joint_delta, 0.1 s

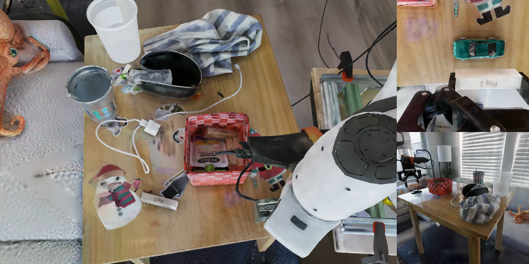R joints -6 -30 48 -145 24 121 -73, 298 282 52, 0 -3 -100, -99 -14 1, 75. Camera 452 415 660, 3 -45 -89, -100 -5 -1

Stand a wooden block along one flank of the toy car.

R505513498494511526480459
